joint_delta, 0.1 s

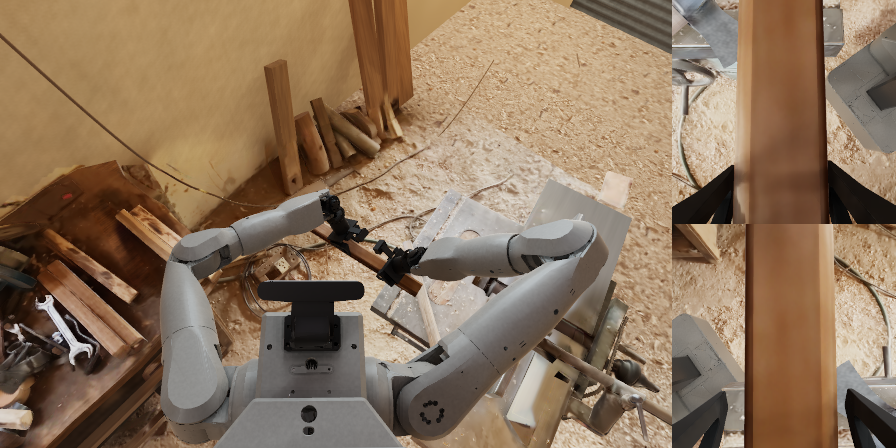R joints 59 -131 -15 119 -89 -8 -2, 458 -233 144, 28 39 -88, 80 -60 -1, 72. L joints 68 21 -89 -76 17 11 69, 542 -125 142, -32 -42 -85, -80 60 1, 53. Camera -95 -22 1397, 50 -3 -86, -2 -100 3

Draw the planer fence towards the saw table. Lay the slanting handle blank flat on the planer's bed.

R502484505494492523497499 L500500500500500500500458
